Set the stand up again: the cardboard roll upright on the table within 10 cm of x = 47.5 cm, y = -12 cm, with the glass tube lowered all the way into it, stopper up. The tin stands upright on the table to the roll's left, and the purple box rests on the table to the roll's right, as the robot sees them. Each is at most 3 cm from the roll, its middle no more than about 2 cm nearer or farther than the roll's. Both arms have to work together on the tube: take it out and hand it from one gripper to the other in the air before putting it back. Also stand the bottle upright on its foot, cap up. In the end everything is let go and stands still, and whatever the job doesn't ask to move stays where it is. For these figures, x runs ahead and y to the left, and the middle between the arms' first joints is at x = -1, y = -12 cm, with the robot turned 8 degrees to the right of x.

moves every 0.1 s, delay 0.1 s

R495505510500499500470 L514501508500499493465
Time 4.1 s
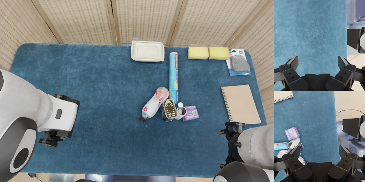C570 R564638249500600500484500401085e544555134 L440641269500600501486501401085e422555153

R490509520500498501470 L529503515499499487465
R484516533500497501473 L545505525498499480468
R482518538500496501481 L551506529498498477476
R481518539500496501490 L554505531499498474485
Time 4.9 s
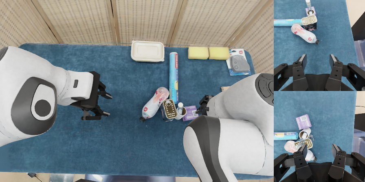C570 R551651277497600500494500400055e548548163 L479644289558581498493502400050e421548182

R481517539500496501500 L552504530499498475500
R484515533500497501500 L553504531499498475500
R487512527500497501500 L553504531499498475500
R494505513 L544504527499499479500
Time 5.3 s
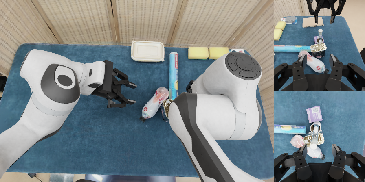C570 R545658291496600501499501400055e549548178 L501646300583555498497501400050e428548200

R498501504 L537503523499499482500
L518500512500499490500
L505499504500499497500
L498498499
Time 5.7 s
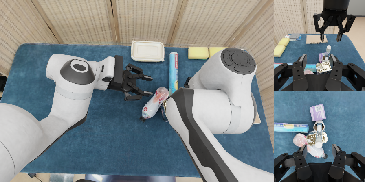C570 R545658292496600501499501400055e549548181 L511647305591542498498500400050e435551211

L499498499
hold
hold
hold
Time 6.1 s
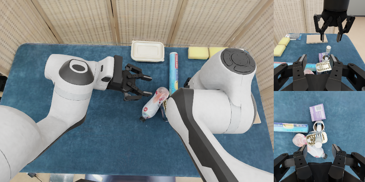C570 R545658292496600501499500400055e549548181 L511646305591542498498500400050e434551210

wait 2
R500509501
R501517502499501499500
R501529503498501499500
R501533504
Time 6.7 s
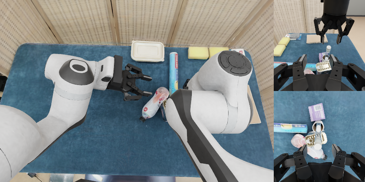C570 R545664292496600498498498400055e549549184 L511646305591542498498500400050e434551210

R501529504
R501523502
R501512501500500499460
R500505501500500500460
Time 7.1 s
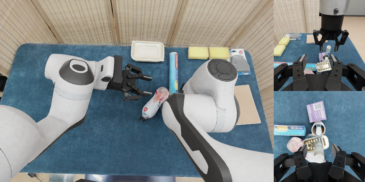C570 R545674292496600498498498400052e550550190 L511646305591542498498500400050e434551210

R500501502500500500460
R500501501500500500460
R500501501500500500465
R500501501500500500474
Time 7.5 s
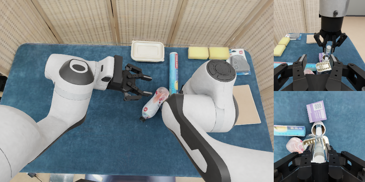C570 R545674292496600498498498400021e550550191 L511646305591542498498500400050e434551210

R500501501500500500479
R500500501500500500479
R500488501500500500479
R499476500
R497459499
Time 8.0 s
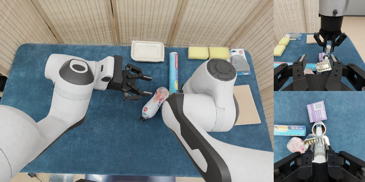C570 R545670293496600498498498400021e550550189 L511646305591542498498500400050e434551210

R496453498
R496453499
R496455500
R490461503500500502490
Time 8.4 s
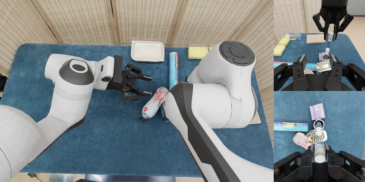C570 R543651293496600498499498400021e549548181 L511646305591542498498500400050e434551210

R484465506500500504490
R468481515500500509490
R457493523500500513490
R455503525500500514490
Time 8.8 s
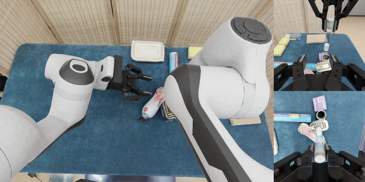C570 R531641298484599499499499400021e548549182 L511646305591542498498500400050e434551210

R462504523500500512490
R481499511500500507490
R494498503
R502499498
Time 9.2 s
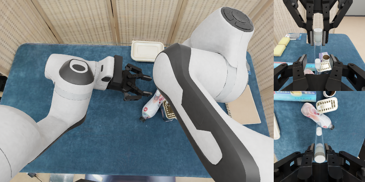C570 R521642305473596499499499400021e548550189 L511646305591542498498500400050e434551210

R502499499
hold
L507503500
L515507500
L525512501
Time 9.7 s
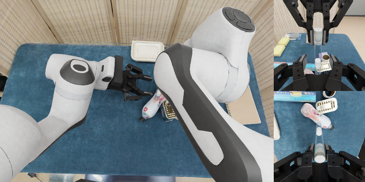C570 R521642305473596499499499400021e548550189 L513647305591542498498499400050e436551211

L529513502
L524511502
L519508502
L510504501501500499460
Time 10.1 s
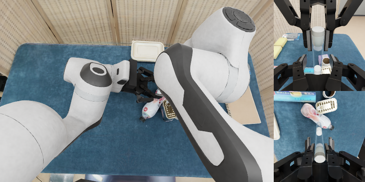C570 R521642304473596499499499400021e548550189 L523652305591542498498499400050e440553215

L505502501501500499460
L501500501500499500460
L500499500500499500461
L500499500500500500470
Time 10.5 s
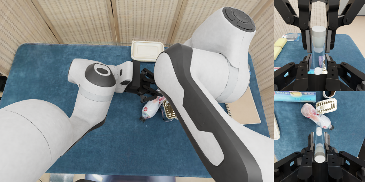C570 R522642305474596499499499400021e548550189 L524653305591542498498500400021e441553216

L500499500501500500479
L500499500501500500479
L500499500500500500479
R500500500500500500540
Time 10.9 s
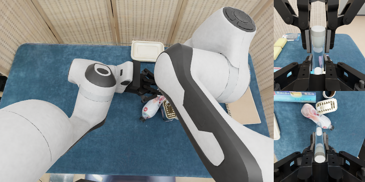C570 R522642305474596499499499400021e548550189 L524653305591542498498500400021e441553216

R501499500500500500540
R507499500500500500540
R514498500501500500540
R522501500500500500535 L493501499
